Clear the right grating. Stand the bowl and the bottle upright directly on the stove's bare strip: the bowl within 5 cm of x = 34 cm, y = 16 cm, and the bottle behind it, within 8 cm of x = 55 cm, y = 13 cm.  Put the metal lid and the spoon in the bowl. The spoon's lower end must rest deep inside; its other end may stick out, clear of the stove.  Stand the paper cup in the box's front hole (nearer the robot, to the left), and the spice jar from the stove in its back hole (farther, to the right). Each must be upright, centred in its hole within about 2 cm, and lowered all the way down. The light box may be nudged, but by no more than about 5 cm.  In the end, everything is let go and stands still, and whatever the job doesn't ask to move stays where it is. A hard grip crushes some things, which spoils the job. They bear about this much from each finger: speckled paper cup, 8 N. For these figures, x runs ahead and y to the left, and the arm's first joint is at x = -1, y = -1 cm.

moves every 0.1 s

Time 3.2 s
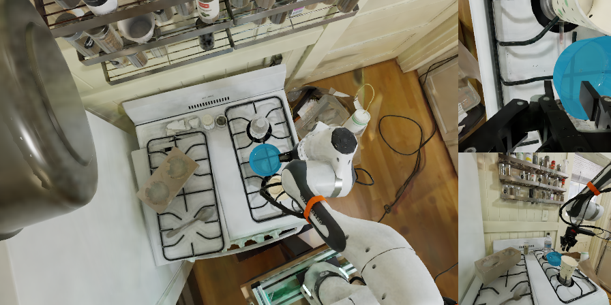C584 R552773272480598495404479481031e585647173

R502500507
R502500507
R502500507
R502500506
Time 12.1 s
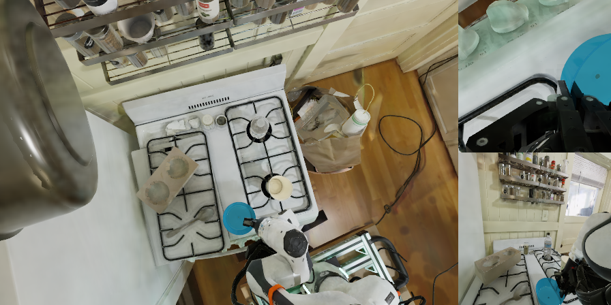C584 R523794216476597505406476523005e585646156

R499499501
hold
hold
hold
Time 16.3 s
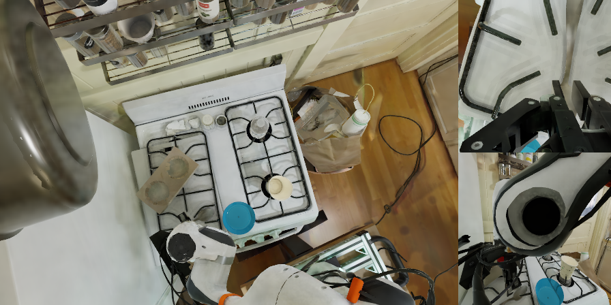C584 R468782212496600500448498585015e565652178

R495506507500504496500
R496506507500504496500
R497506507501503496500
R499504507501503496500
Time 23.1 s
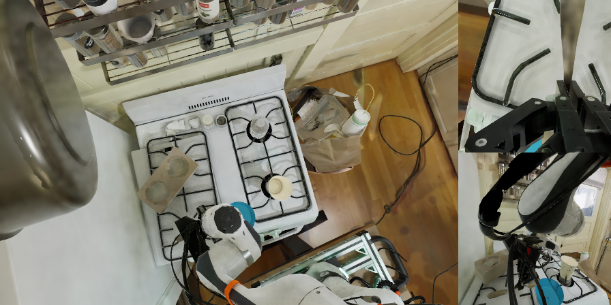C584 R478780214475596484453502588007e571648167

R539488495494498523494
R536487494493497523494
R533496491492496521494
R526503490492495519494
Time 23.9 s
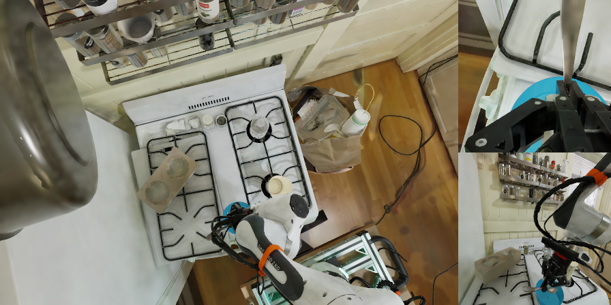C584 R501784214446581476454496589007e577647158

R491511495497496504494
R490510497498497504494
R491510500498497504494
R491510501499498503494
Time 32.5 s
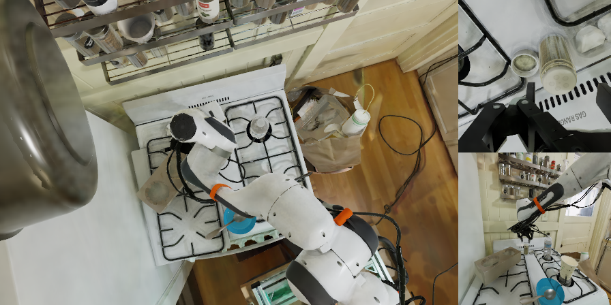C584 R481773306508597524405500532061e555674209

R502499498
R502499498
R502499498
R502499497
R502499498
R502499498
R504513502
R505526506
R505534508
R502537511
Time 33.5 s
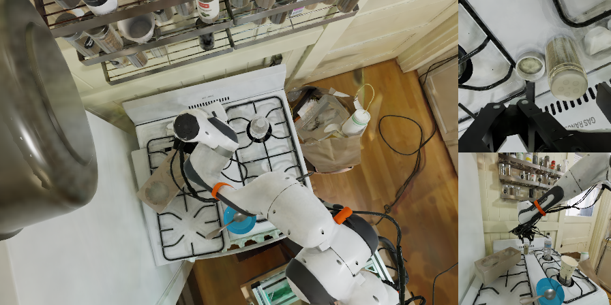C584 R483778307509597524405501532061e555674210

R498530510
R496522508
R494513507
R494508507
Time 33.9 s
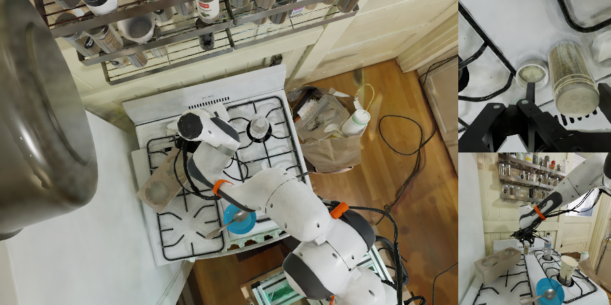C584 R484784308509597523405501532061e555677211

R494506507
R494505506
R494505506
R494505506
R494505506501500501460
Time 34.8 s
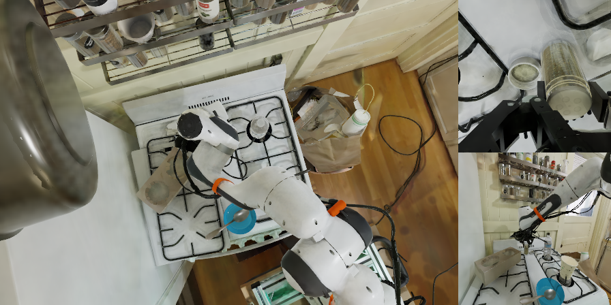C584 R482785310507597524405500531043e554678212

R500500499500501500460
R501500498500501500460
R501500498
R501500498
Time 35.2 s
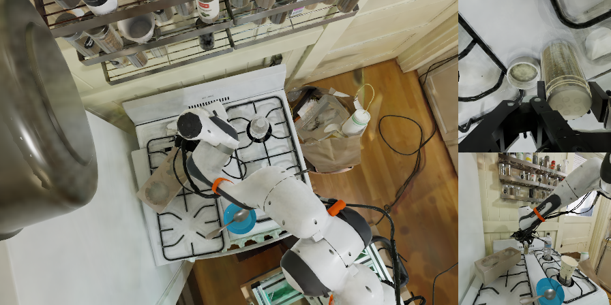C584 R482785310507597524405499532043e554678212

R501500498
R501500498
R502477497
R502454495
R498435486
R494421475
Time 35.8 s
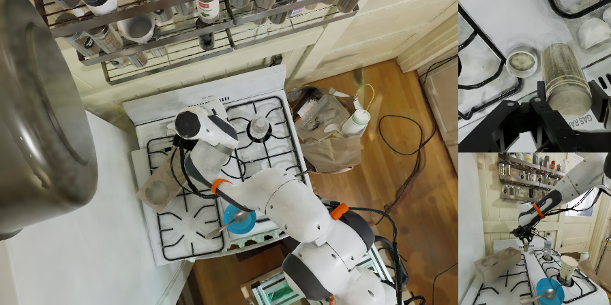C584 R481777310507596526406498533043e554676210

R486425457
R480434444497499499490
R480450441497499499490
R483463443497499499490
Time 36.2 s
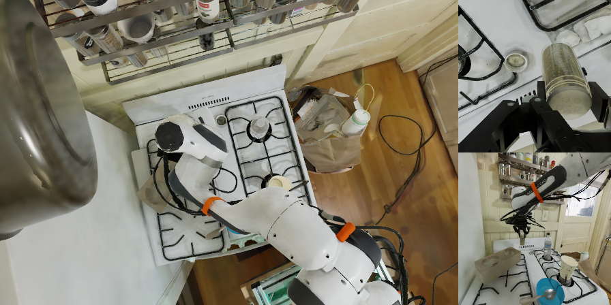C584 R473758298507596526405498532043e555668202

R488470448497500499490
R496480462497500499490
R496482462
R494484460
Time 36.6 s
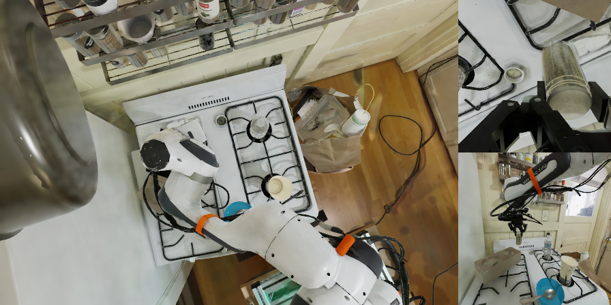C584 R467753288508596526405499531043e554665197

R490483453
R494485460
R493487457
R493490456
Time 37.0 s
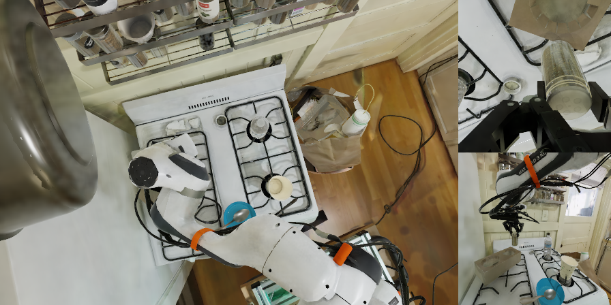C584 R462750278508596526405499531043e553663193

R490492451
R494492460
R498506466
R502520474
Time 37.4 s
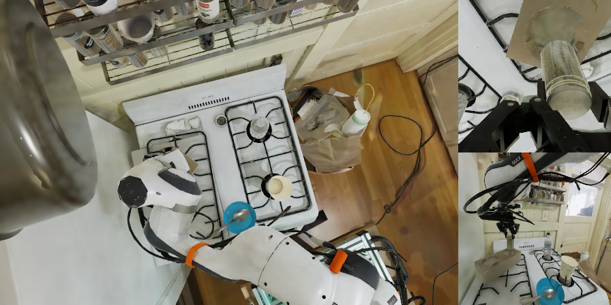C584 R457751268508596525405500532043e552662190

R505521481
R504527488
R502529494
R501530498
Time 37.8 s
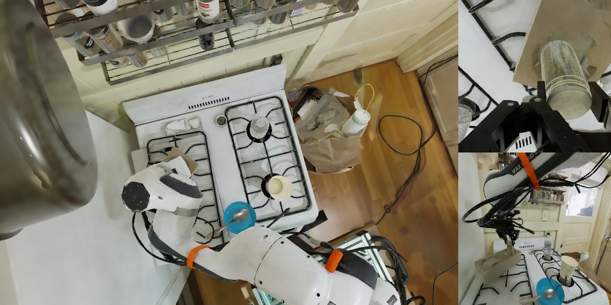C584 R458760264509597523405501532043e551663190

R501522500
R501518501
R500514501
R500512500
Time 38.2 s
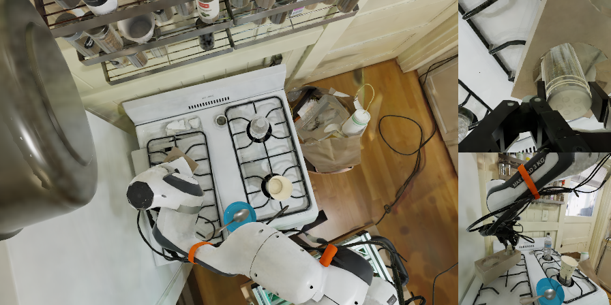C584 R458767264509597523405501533043e550664192

R500511500
R500509500
R499508500
R499507500
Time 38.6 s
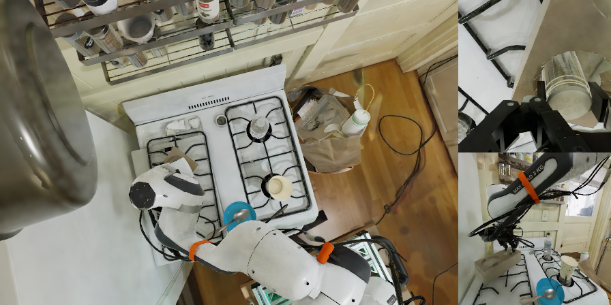C584 R458771264509597523405501533043e549665192

R499507500
R500506500
R500503501
hold
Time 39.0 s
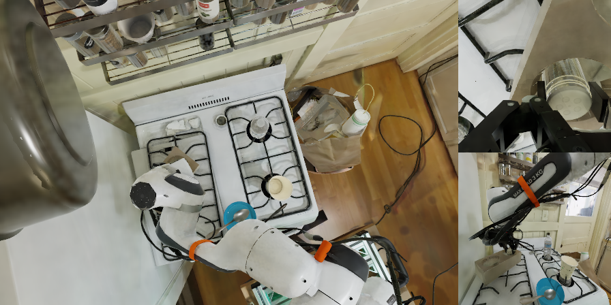C584 R458773264509597523405501532043e549666193

hold
hold
hold
R501498500
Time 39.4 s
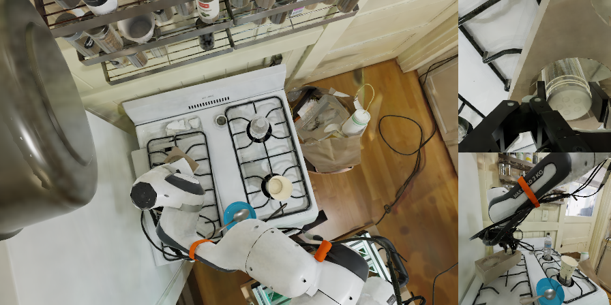C584 R458773264509597523405501532043e549666193

R501498499
R502498499
R502498499
R503498499
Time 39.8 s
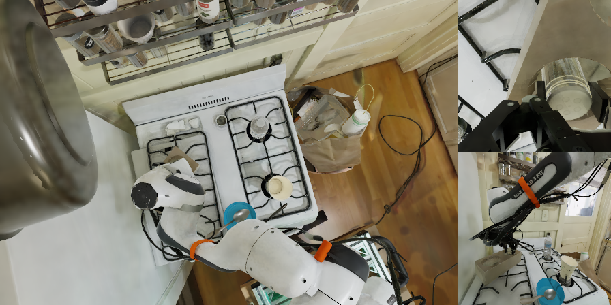C584 R458773264508597524405500532043e549666193

R502498499
R502498499
R501498500
hold
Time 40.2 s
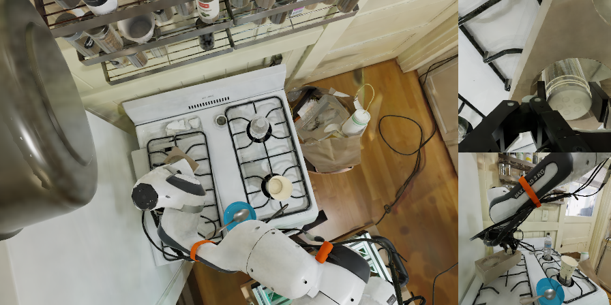C584 R458773264508597524405500532043e549665192

hold
hold
hold
hold
R500500500500500500514
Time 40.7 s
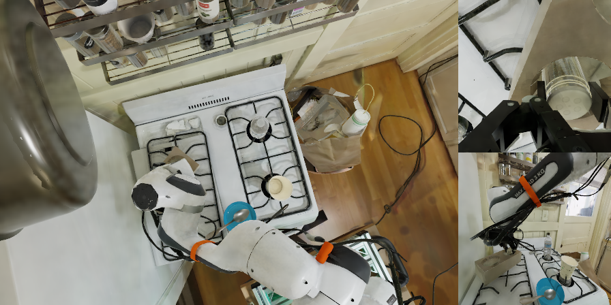C584 R458773264508597524405500532043e549665192

R500500500500500500511
R500500500500500500511
hold
hold
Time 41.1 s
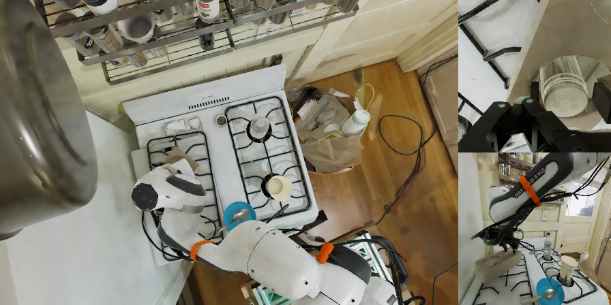C584 R458772264508597524405500532054e550665192

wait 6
R500486499
R499470498
R509469508498505501500
R520473518495510502500
R522482519494510502500
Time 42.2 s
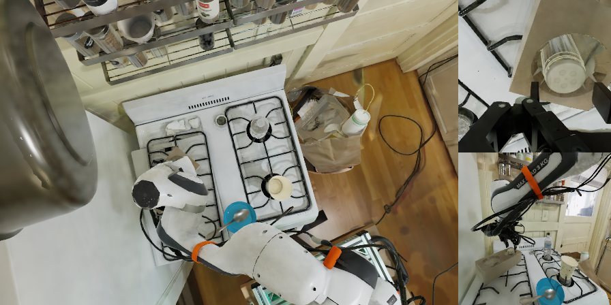C584 R461765267507597524407498537054e552663191

R526495526493511502500
R526505527492511502500
R526511529491512503500
R518510521492509502500
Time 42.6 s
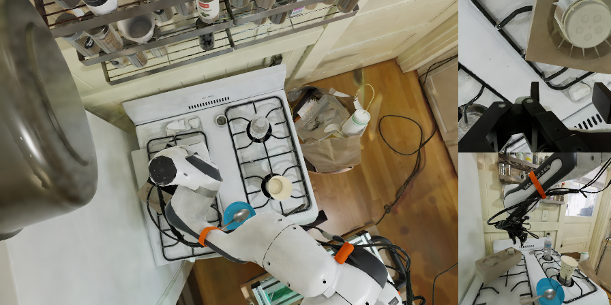C584 R470766276507598518413497549054e555662193

R516512523492509502500
R515513526492509503500
R517515531492511504500
R512512526493508503500
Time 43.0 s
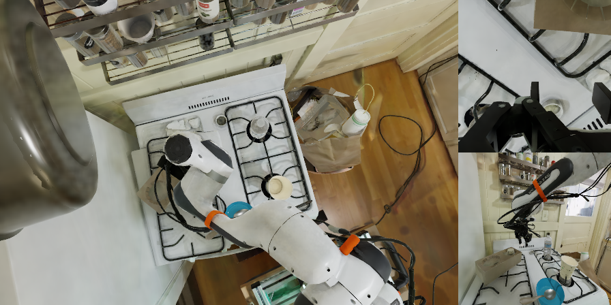C584 R478769284506599513419497558054e557664197

R513513528493509504500
R513513529492510504500
R516514532492511505500
R511512527493508504500
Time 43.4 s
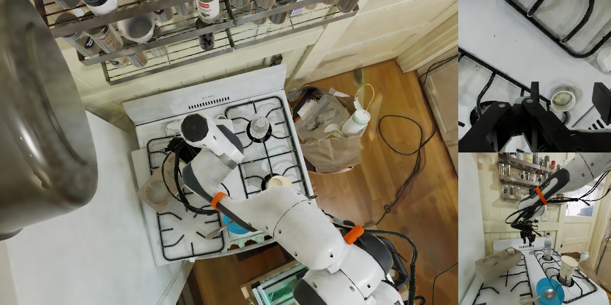C584 R485772292503600508426497567054e558666202

R511515528493507503500
R509518529493507503500
R510520531493507503500
R507517526494505503500
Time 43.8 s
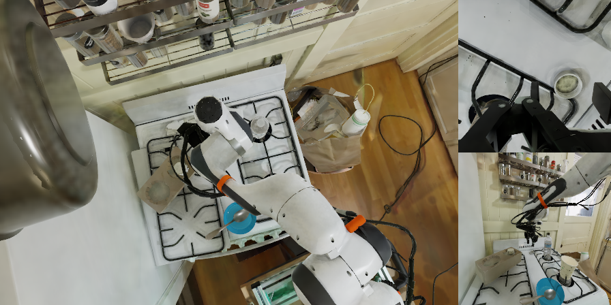C584 R491776301501600504432497573054e559670207

R504518524494503502500
R499517520495501501500
R497517517496500501500
R495516514496499501500
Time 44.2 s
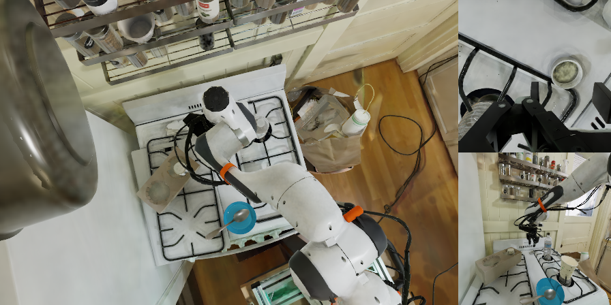C584 R494781306501600503434498575054e558674211

R495514512496499501500
R495511511496499501500
R496510510496499501500
R496509509496499501500
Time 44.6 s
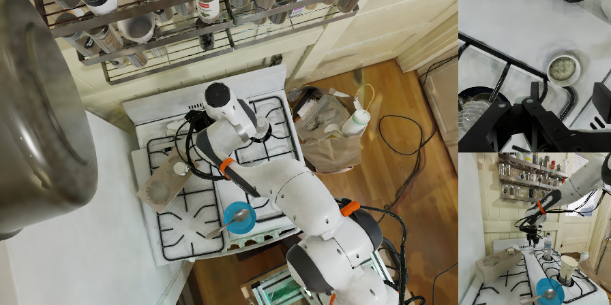C584 R495784310500600503434498576054e558677214

R496509508496499501500
R496509507496499501500
R496507505497499501500
R495505503497499501500
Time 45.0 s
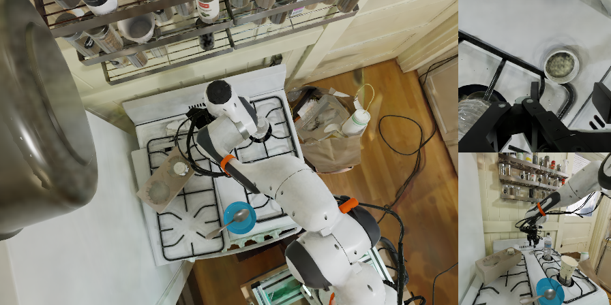C584 R496786312500600502435498576054e558679215

R494503501497499501500
R494503501497499501500
R494503500497499501500
R494503500497499501500
R495503500497499501500
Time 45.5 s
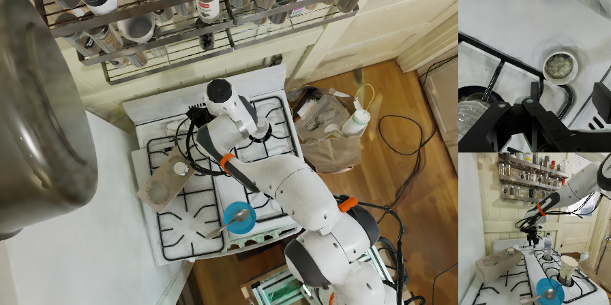C584 R495786312500600501435499576054e557680216

R496502500
R497501500
hold
hold
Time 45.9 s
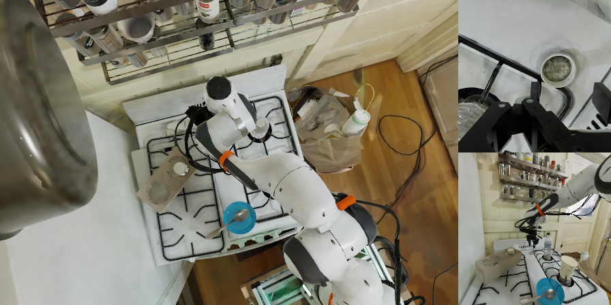C584 R494787312499600500434500575054e557681217

hold
hold
hold
hold
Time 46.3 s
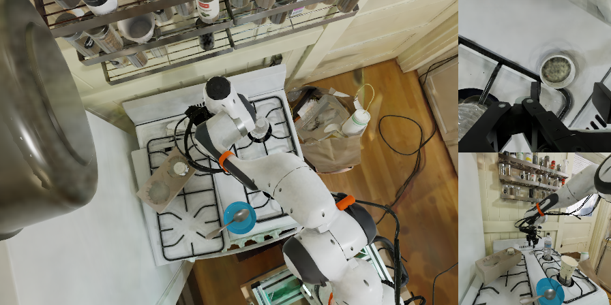C584 R494787312499600500434500575054e557682217

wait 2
R501514499
R502529499
R502532499
R501537501
R500536503
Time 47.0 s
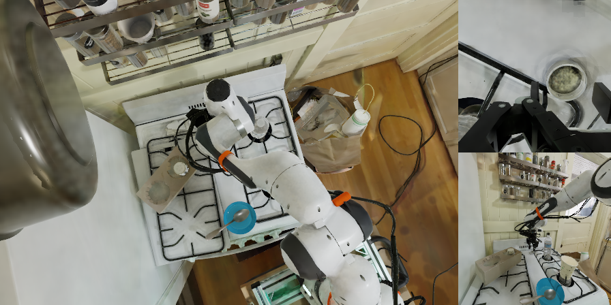C584 R494795310500600497434502575054e556684218

R499528504
R499520505503500500500
R499512505503500500500
R500511504
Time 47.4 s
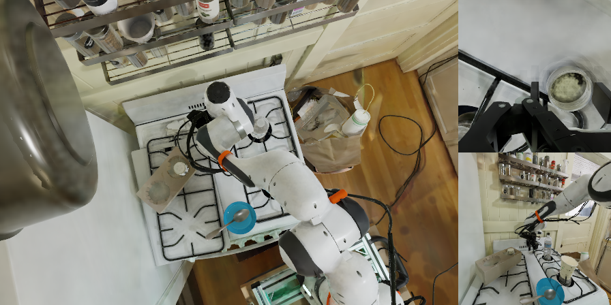C584 R494799311500600497434502575054e555687219

R500511504
R500510504
R500507506503500501500
R499504506503500501500
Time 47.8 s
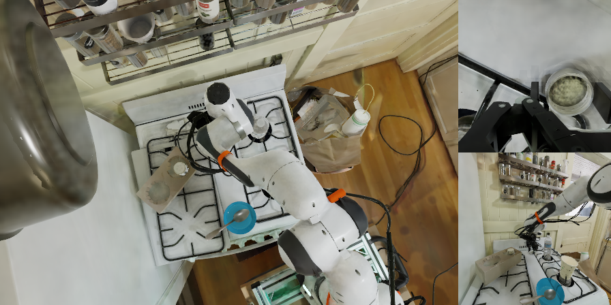C584 R494801311500600498434502575054e555687220

R500503505503500501460
R500502502502500500460
R501501500501500500460
R501501498500500500460
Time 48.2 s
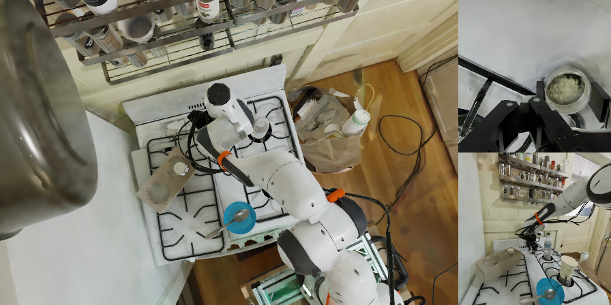C584 R494801312499600500434500575045e554688220

R502501498500500500460
R502501498500500500460
R502501498
R502501498
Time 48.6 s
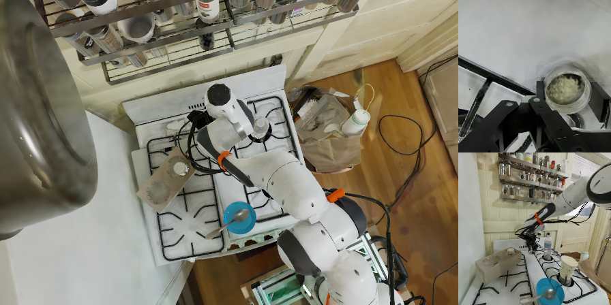C584 R494801312499600500434499575045e554688220

R502501498
R502501498
R503479492
R504456487499501499490
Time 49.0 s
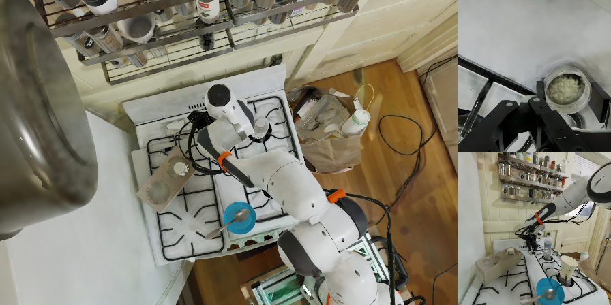C584 R494800312499600500434499575045e555686219

R507453474499502499490
R509455462499504499490
R512464449498505499490
R510475456498504499490
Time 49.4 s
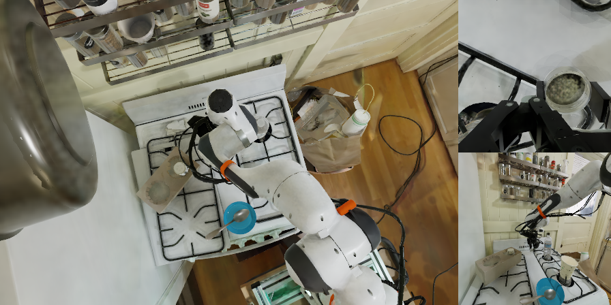C584 R496791303500600500435500576045e557676213

R509481456499505500490
R509484457500505501490
R510486453501506501490
R507486462501505501490
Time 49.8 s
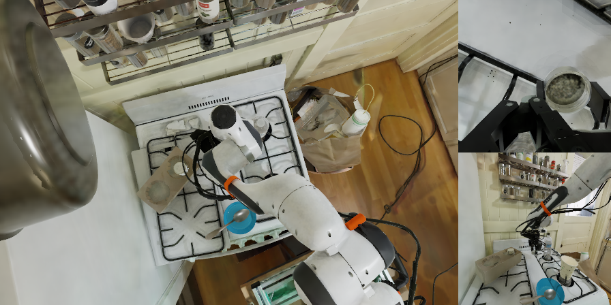C584 R499790291501600499437502578045e560668205

R507484461501505501490
R507482459501505502490
R508482456501506502490
R506483464501505501490
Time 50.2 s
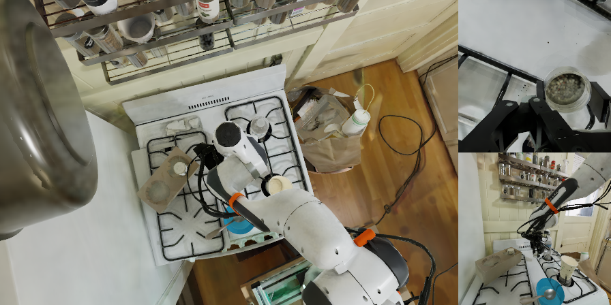C584 R502789280501600498440502580045e562662199

R505482463502505501490
R505482461502505502490
R505482457502506502490
R503483466501505502490
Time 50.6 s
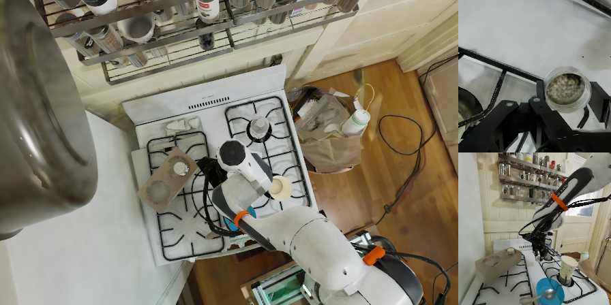C584 R505788269501600499442502582045e565657191

R503482465501505502490
R503482463501505502490
R503482458502505502490
R501483466502504502490
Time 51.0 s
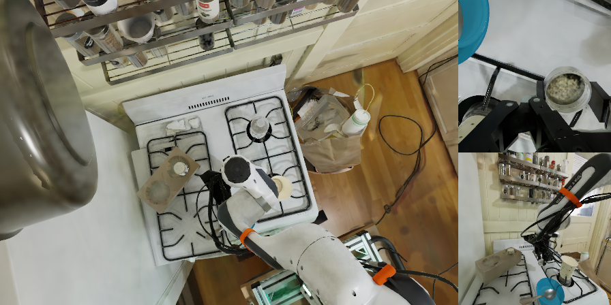C584 R508786255501600498446502584045e569652182

R500482464502504502490
R501482463502505502490
R502482459501505502490
R499483468502504502490
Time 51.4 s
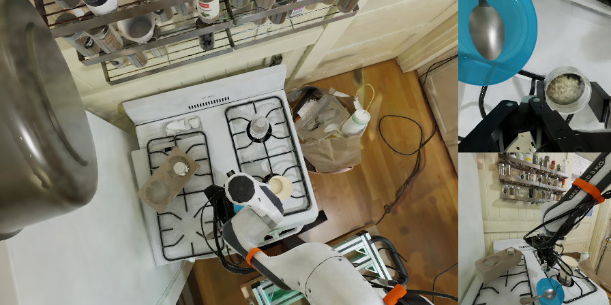C584 R510785245501600498448502585045e573649175

R499483466502503502490
R499484464502503502490
R500485459502503502490
R498485468502503503490
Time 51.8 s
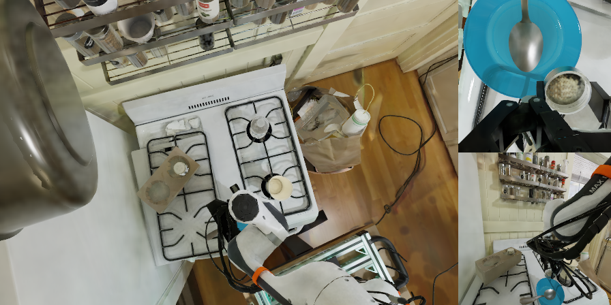C584 R513785232502600498450503586045e577647166

R498493469502502503490
R498500472502502503490
R497506473502502502490
R494503481502502502490
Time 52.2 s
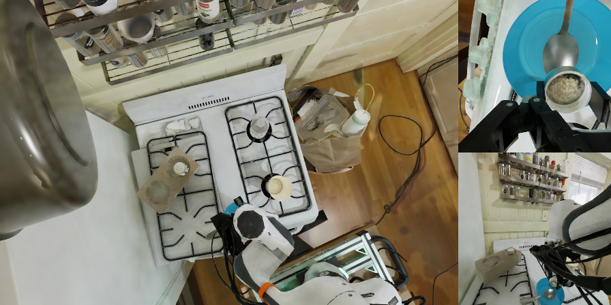C584 R516788222501600498450502587045e580646161

R490504491
R488505500502501502490
R486506504
R485507505
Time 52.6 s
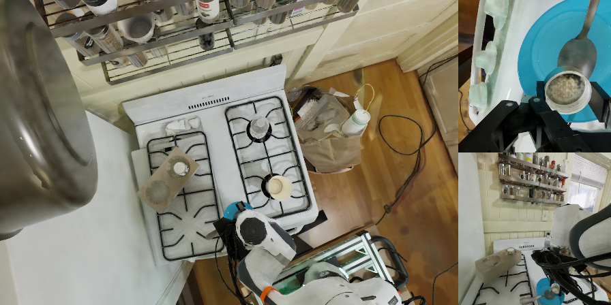C584 R517792219501600499450501587045e580646161

R484507506
R484507507
R485506508
R485506508
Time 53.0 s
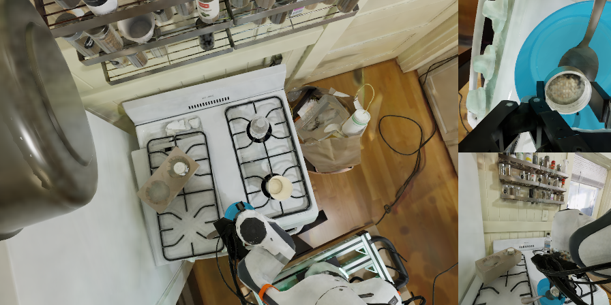C584 R517795219500600499451501587045e577647164

R485505508
R485503508
R486500509
R486497509
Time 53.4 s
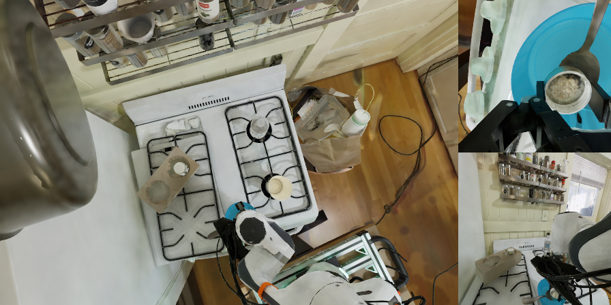C584 R517797219500600499451501587045e576647165

R486497509
R486497509
R486497508
R487497508
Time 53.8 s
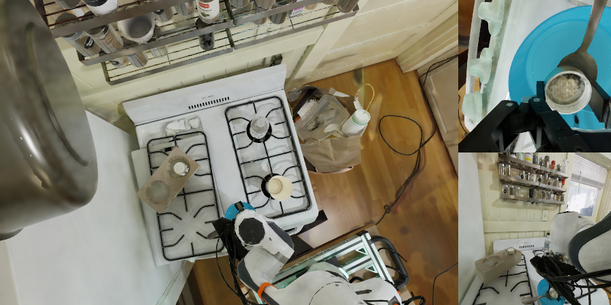C584 R516797219500600500451500587045e576647166

R489498507
R493499506
R497499503
hold
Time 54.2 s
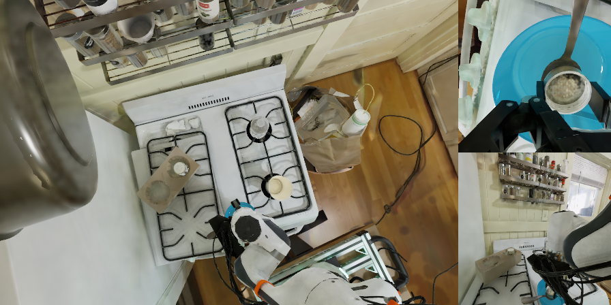C584 R513796221499600501451499587045e574648167

R502500499
R503500498
R503500498
R503500498
R503500498
R503500498
R503500498
R503500498
R502500498
R502500498499500500514
